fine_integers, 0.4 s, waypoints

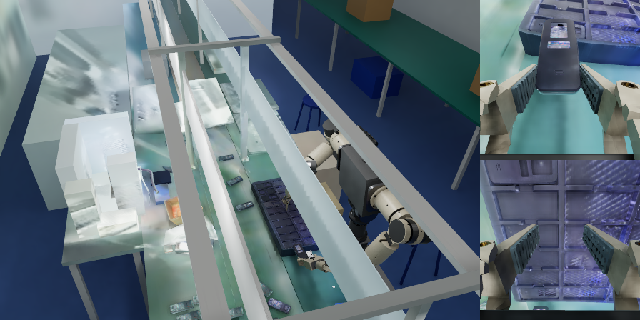R 347 -155 125, 1 1 -100, -100 -2 -1, 50. L 395 185 81, 4 -76 -64, -99 -9 5, 45. Camera 1052 1438 1777, -19 -77 -60, -97 24 0
34745,-15537,12529,-22290,21935,-19,5047,39462,18542,8061,17971,-15987,7885,4527

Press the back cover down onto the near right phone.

34751,-15530,12524,-22267,21954,-18,5144,38387,24220,8070,18218,-16292,8277,3302
